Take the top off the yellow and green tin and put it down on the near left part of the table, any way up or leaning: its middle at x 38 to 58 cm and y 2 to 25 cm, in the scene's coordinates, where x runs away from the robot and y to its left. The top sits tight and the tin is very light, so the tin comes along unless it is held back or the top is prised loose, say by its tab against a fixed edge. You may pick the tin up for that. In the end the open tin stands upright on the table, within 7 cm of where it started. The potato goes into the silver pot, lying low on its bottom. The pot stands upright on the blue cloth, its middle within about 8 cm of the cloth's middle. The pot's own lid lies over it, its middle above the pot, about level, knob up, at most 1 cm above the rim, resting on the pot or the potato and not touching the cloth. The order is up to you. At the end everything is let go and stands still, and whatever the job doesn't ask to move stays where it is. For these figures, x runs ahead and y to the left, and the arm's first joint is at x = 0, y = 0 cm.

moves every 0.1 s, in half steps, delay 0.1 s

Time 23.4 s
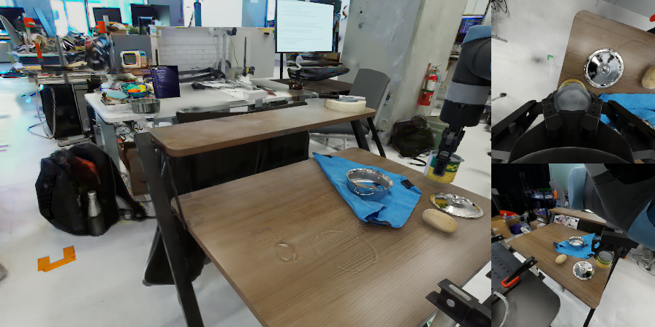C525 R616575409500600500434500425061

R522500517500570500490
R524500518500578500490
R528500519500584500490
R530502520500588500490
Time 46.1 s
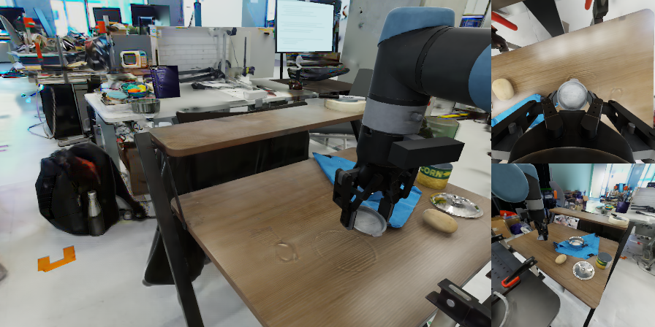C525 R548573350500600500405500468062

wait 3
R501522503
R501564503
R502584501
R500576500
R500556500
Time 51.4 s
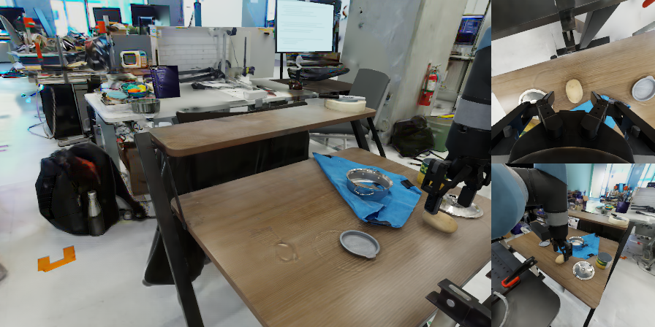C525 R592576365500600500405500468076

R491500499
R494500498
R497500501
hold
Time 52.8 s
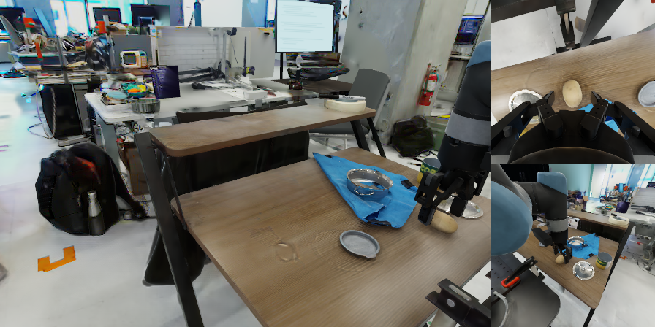C525 R591582366500600500406500465076

hold
hold
hold
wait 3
R500500500500500500460
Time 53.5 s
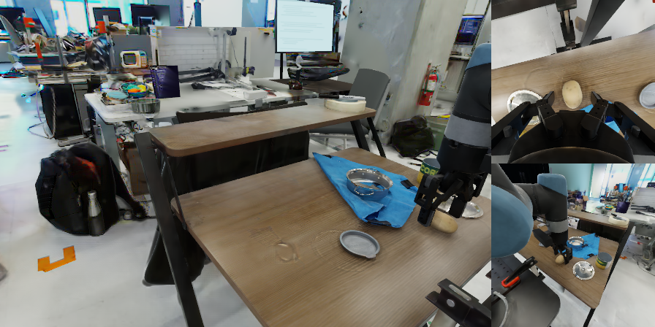C525 R591582366500600500407500464076

R500500500500500500460
R500498500500500500460
hold
R500498500500500500460
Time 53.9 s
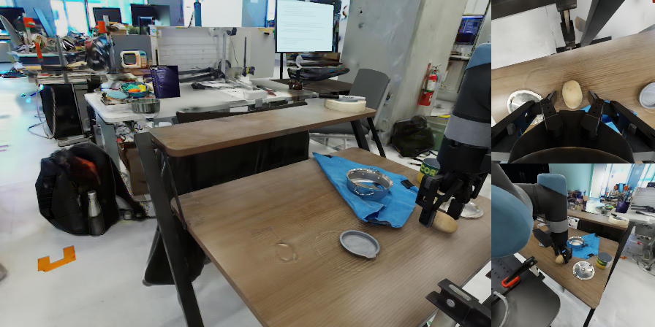C525 R591582366500600500407500464059

R500498500500500500460
R500498500500500500461
R500498500500500500464
R500498500500500500470
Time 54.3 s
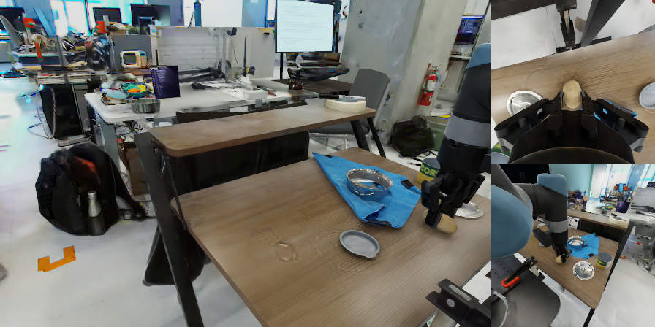C525 R591582366500600500407500464030

R502498501500500500470
R501474503500500500470
R501426503
R500402500
R500414500
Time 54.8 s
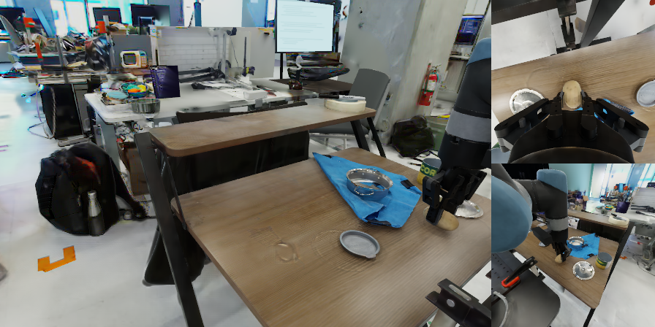C525 R591579366500600500407500464030

R501438498
R501466498
R500484500
R500492500
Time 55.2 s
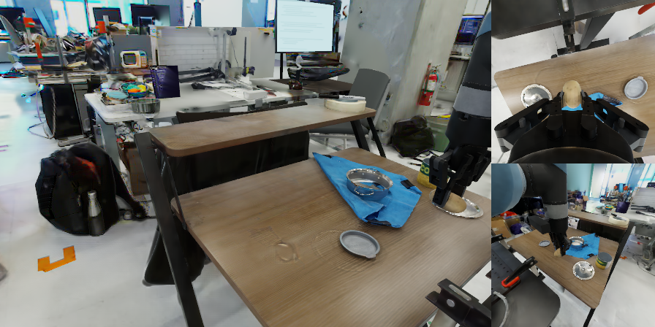C525 R591570366500600500407500464030

hold
hold
hold
hold
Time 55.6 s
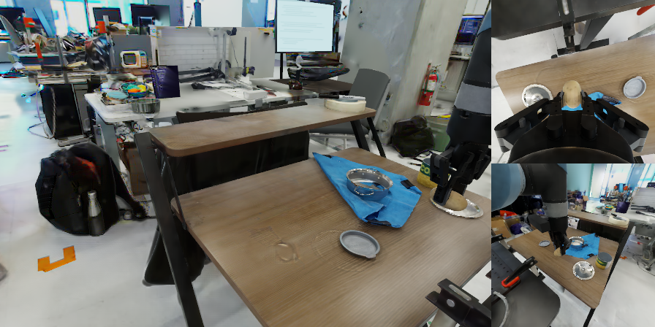C525 R591569366500600500407500464030

hold
R492502516
R470502555500494500490
R437502604500488500490
R400504648500480500490
R372504672500476500490
R363504668499476502490
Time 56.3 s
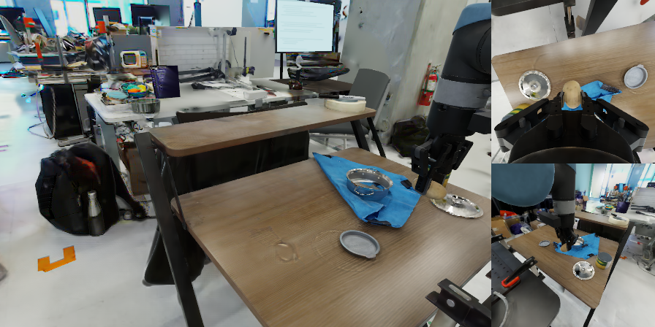C525 R585569377500600501408500460030

R377506636497478501490
R412506590497486501490
R444506551498490499490
R469506525
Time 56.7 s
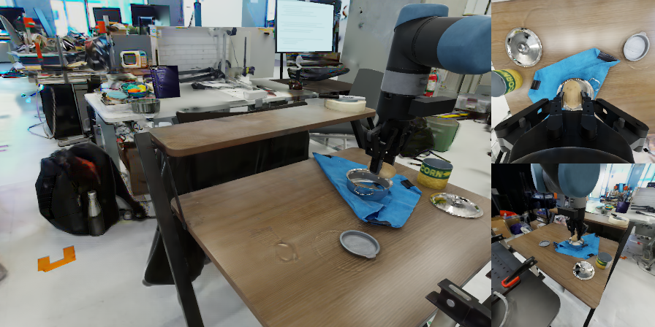C525 R571569394500600500412500452030

R484506509
R493506503
R496506499
R498506499
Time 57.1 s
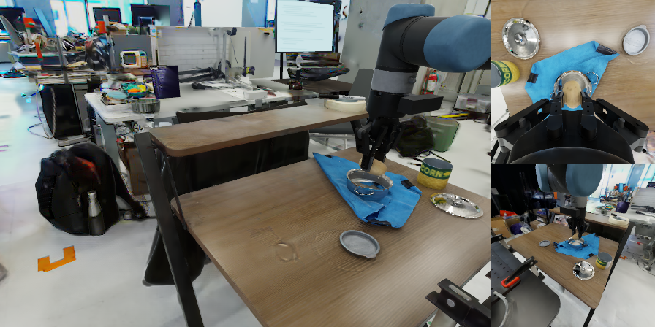C525 R568569397500600500413500451030

R499506497
R501504498
hold
hold
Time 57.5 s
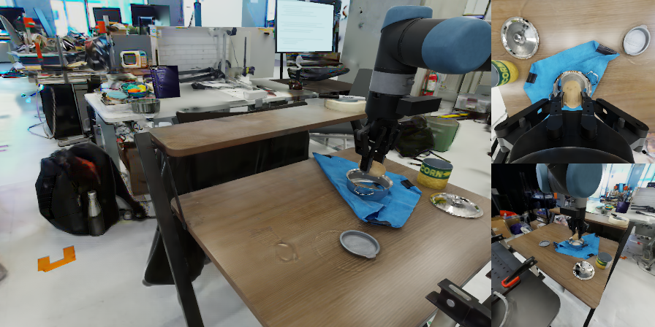C525 R568570396500600500413500450030

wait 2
R500520500
R500558500
R500576500
R500568500
R501550498
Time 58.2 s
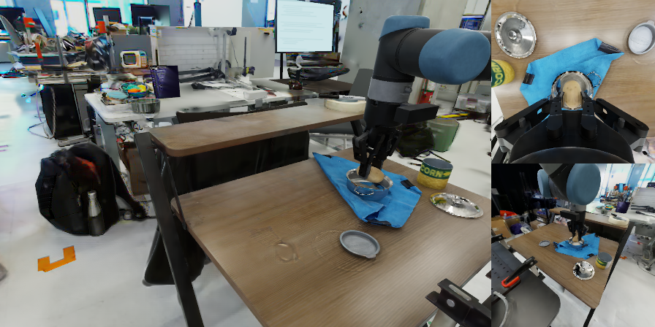C525 R568575397500600500413500450030

R501528498
R501514498
R501508498
R501504498
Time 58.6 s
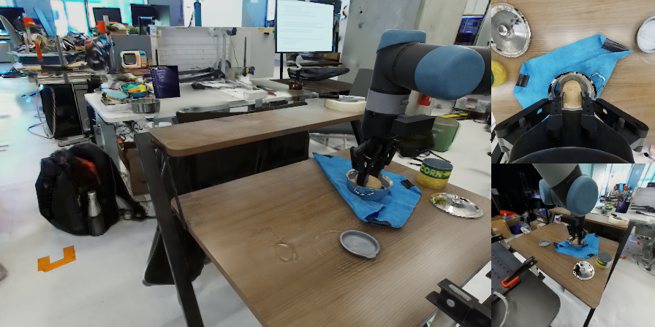C525 R568579397500600500413500450030

hold
hold
hold
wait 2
R500498500500500500514
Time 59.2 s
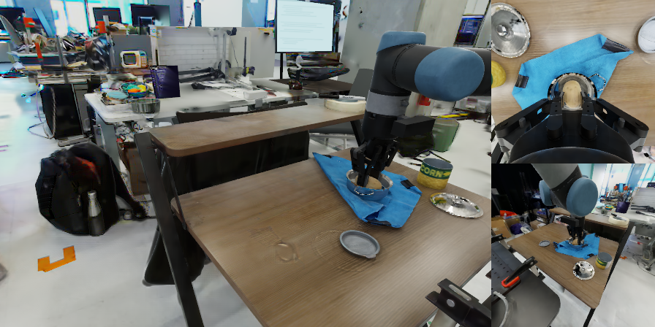C525 R568580396500600500413500450030

R499498502500500500512
R499498502500500500512
R499498502500500500512
R499498502500500500511
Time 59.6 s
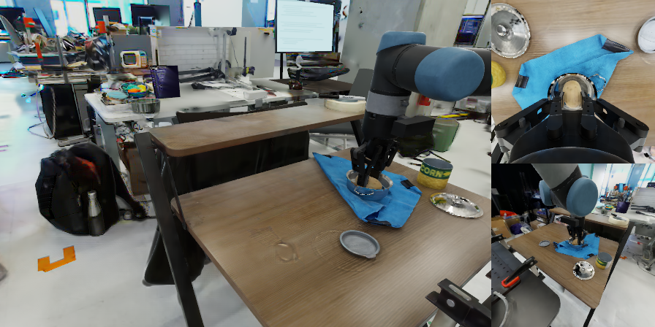C525 R568580396500600500413500450036

hold
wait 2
R499480502
R499448502
R500430500
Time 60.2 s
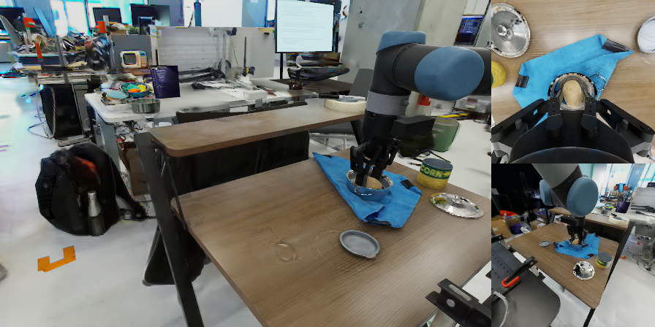C525 R568579396500600500413500450042

R500436500
R500454500
R500472500
R500484500
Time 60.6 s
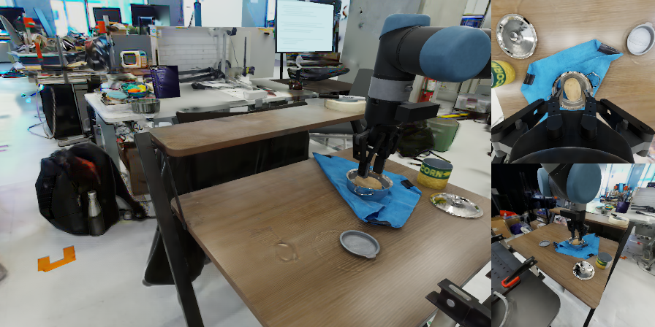C525 R568572396501600499413500450042

R499490502
R499494502
R499496502
hold
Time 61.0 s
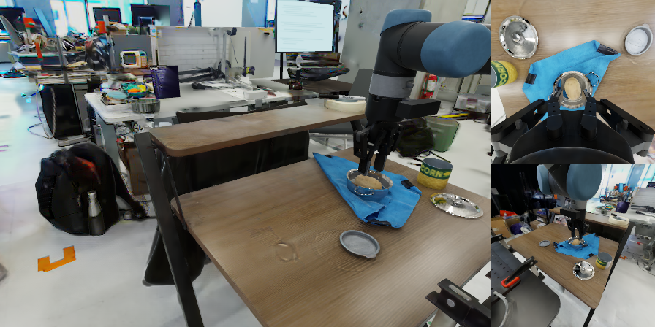C525 R568571396500600500413500450042

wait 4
R530504499500506500500
R603516490500520500500
R692528473500536500500
R765538447500550500500
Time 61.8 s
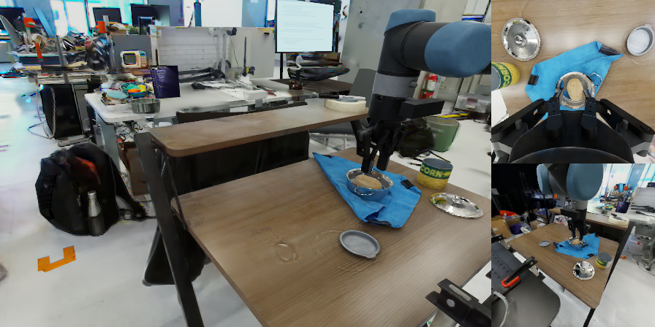C525 R572571396500600500412500453042

R728532449500544500500
R729532433500546500500
R683526436499538502500
R631518449499528502500
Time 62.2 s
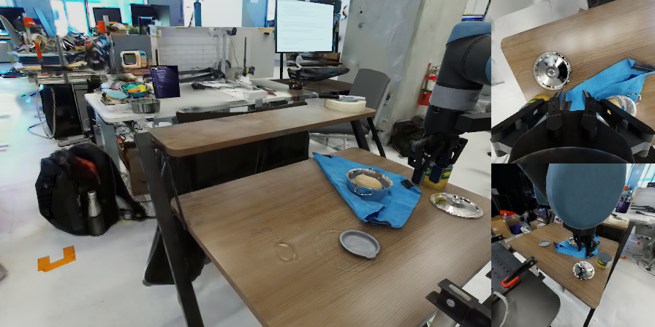C525 R600575391500600500405500470042

R582512464499518502500
R546508478500510500500
R523504487
R513504492
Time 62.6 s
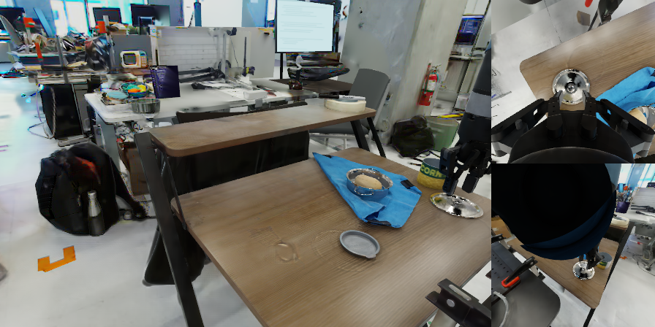C525 R612577386500600500402500479042

R506502494
hold
hold
hold
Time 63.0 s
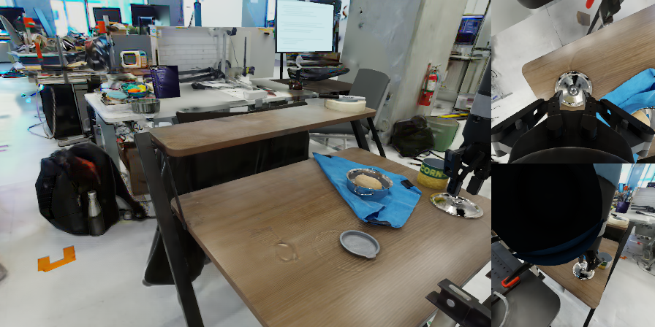C525 R614577385500600500402500480042

R496500502
R496500502
R496500502
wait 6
R500512500
R499534502
R497544501
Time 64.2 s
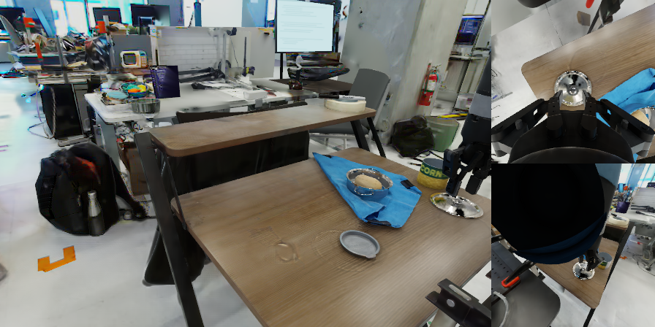C525 R613577386500600500402500480042

R499540502
R499528502
R499516502
R500508500
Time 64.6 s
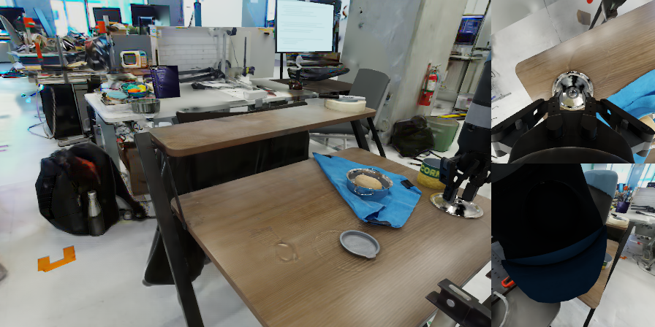C525 R613582386500600500402500480042

R500504500
hold
hold
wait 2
R498500499500500500460
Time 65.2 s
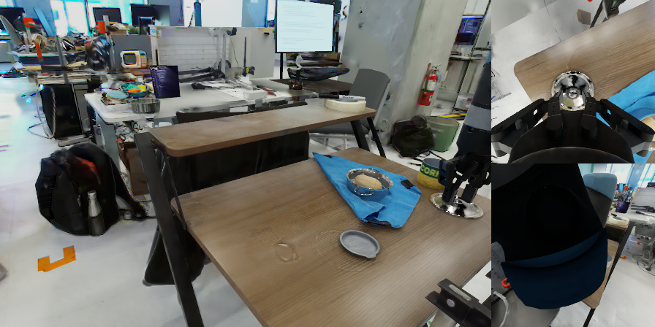C525 R613582386500600500402500480042

R498500499500500500460
R498500499500500500460
hold
R501500498500498500468
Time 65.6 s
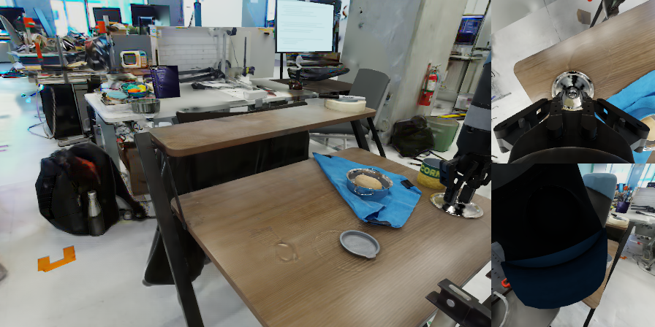C525 R613582386500600500402500480025

R501500498500498500481
R501500498499498502484
R501500498499500502484
R500472500499500502484
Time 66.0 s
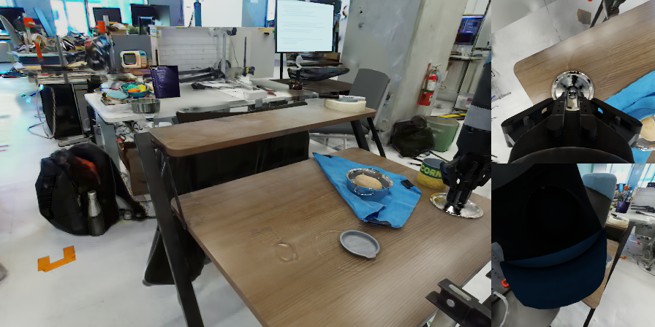C525 R613582386500600500402500480016

R500422500
R500396500
R502404501
R502428501
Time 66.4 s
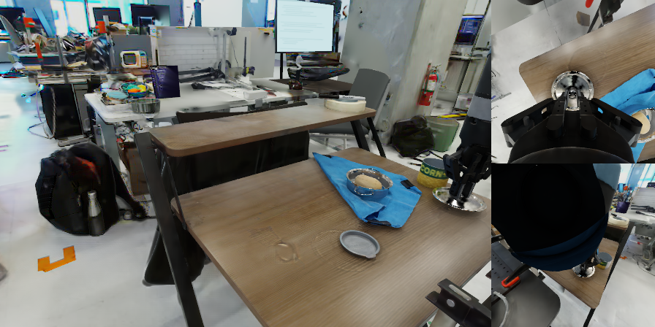C525 R613576386500600499402500480016

R502456504
R502474504
R502484504
R502490504
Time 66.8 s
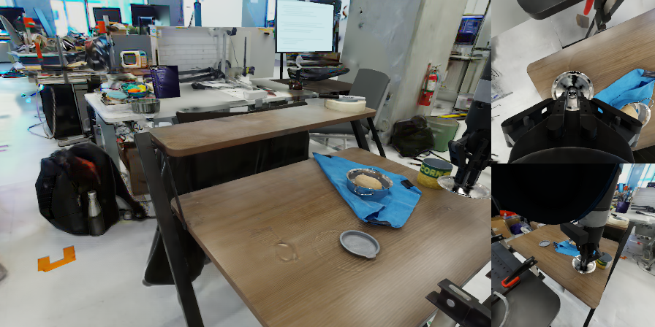C525 R613570385500600499402499480016

R502492504
R502496504
R502498504
hold
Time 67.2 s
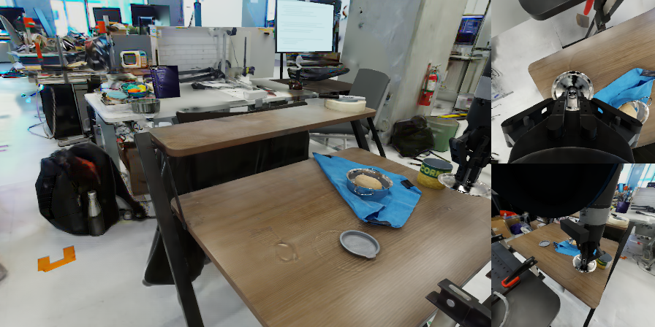C525 R613569386500600500402500480016

hold
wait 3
R474502509500494500490
R413502533500482500490
R327502557500464500490
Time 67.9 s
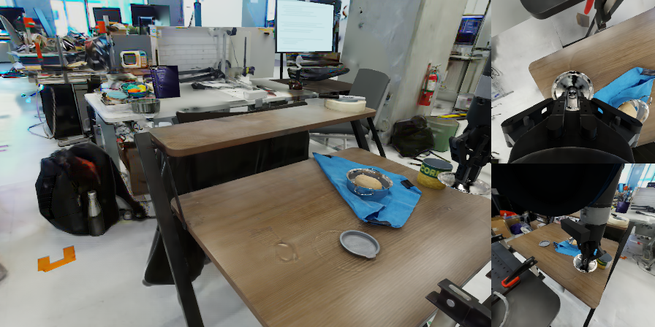C525 R612569387500600500402500479016

R248502569500450500490
R279504556498456499490
R261504544498454499490
R297504525498462499490
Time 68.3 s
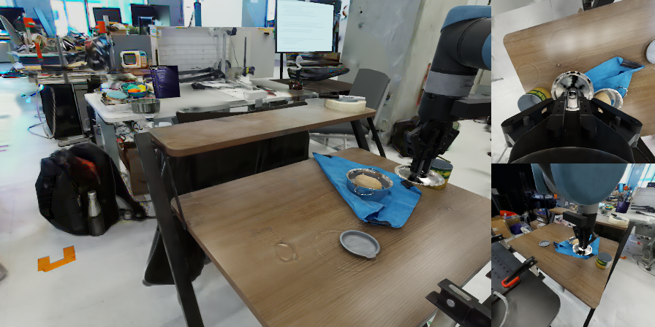C525 R589569394500600500407500463016

R351504513498472499490
R403504504500482500490
R447504500500490500490
R474504499
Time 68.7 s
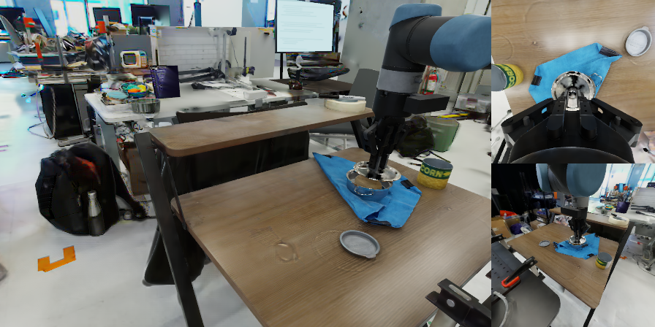C525 R570569397500600500412500452016

R487504498
R492504497
R497504498
hold
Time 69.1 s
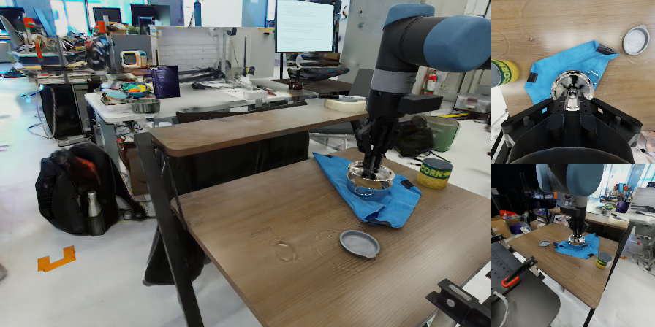C525 R568569397500600500413500450016

hold
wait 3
R502506501
R500522500
R500530500
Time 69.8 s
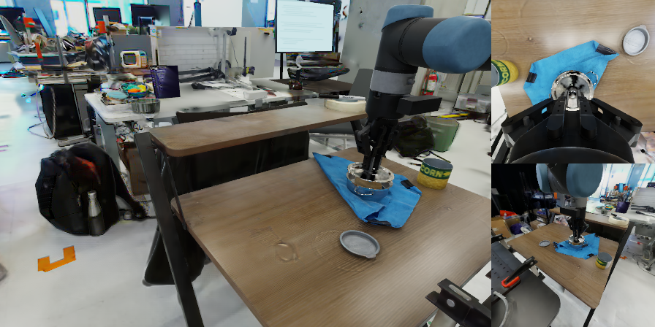C525 R567570397500600500413500450016

R502526501
R500520500
R501512498
R501506498
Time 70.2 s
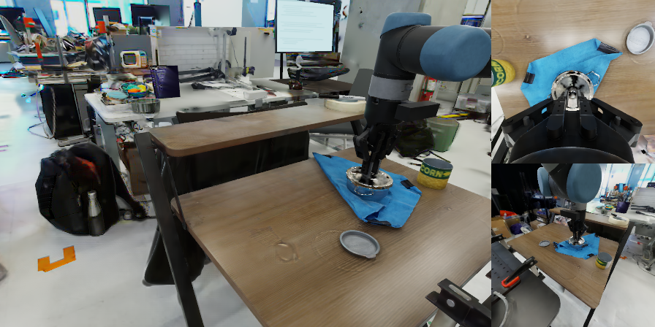C525 R567572397500600500413500450016

R501504498
hold
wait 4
R500500500500500500540
R502498501500500500540
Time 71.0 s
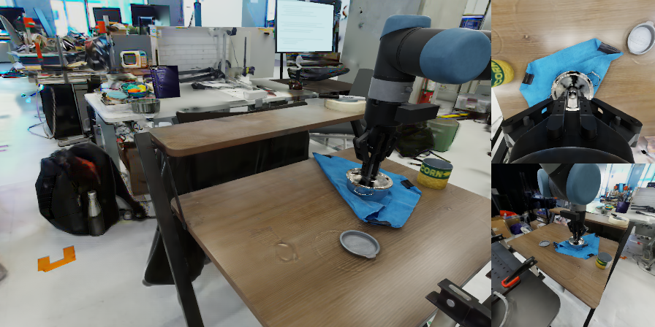C525 R567573397500600500413500450016

R502498501500500500540
R500498500500500500540
R500498500500500500540
R500498500500500500540
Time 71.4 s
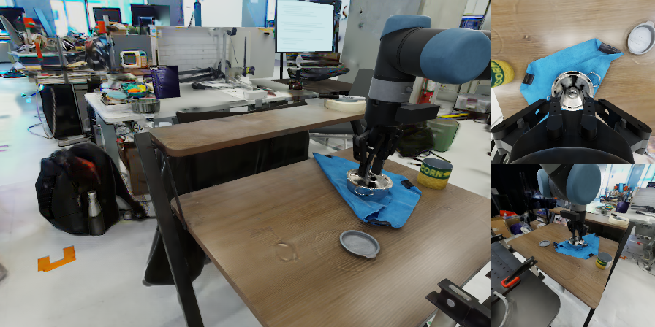C525 R568573397500600500413500450043

R500498500500500500536
R500498500500500500528
R499498502500500500525
R499498502500500500514
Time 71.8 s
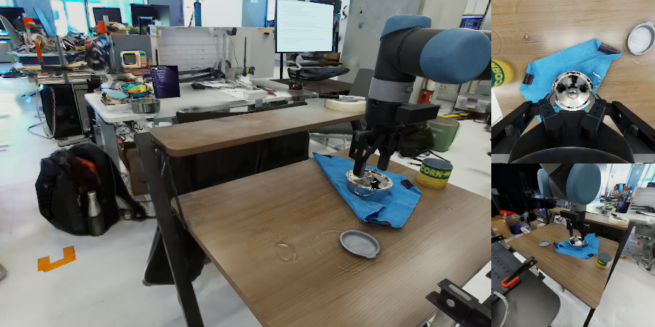C525 R568573396500600500413500450076

hold
hold
hold
R499454504
R499370504
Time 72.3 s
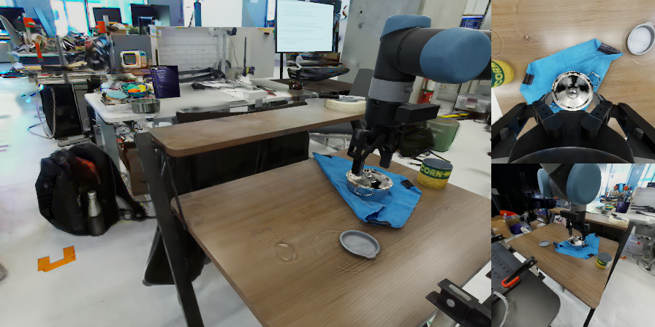C525 R568573396500600500413500450085

R500328500
R501348498
R499390497
R499436497
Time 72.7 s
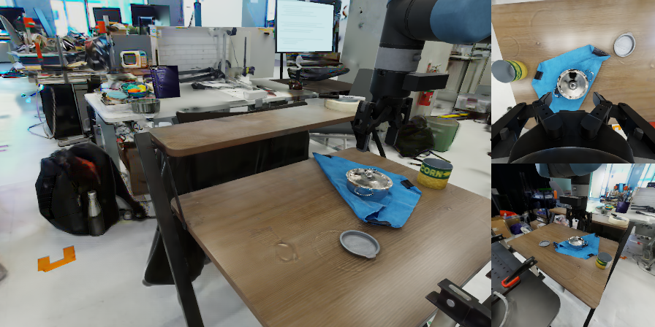C525 R568557397500600500413500450085

R501468498
R500484500
R500492500
hold
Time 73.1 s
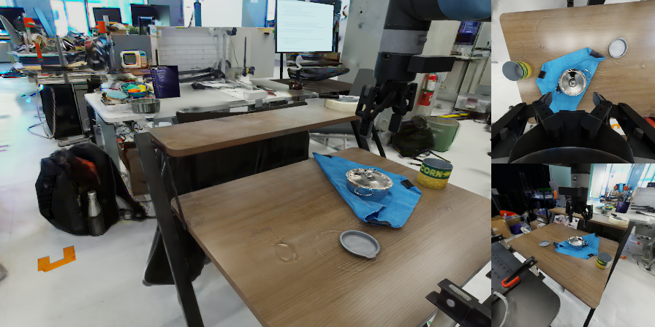C525 R568552397500600500413500450085

hold
hold
hold
hold
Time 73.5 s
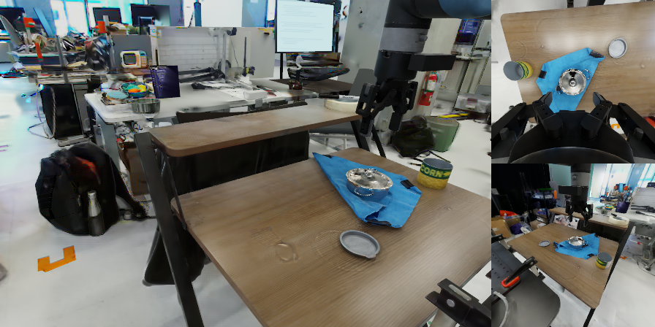C525 R568551397500600500413500450085

hold
hold
hold
hold
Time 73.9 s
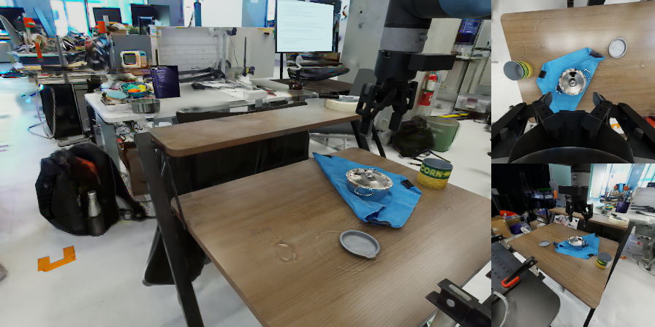C525 R568551397500600500413500450085

hold
hold
hold
hold
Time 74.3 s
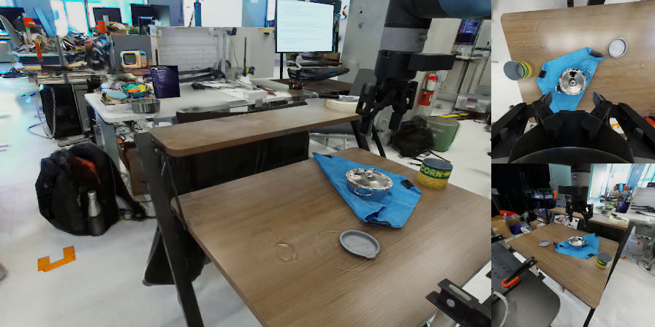C525 R568551397500600500413500450085

hold
hold
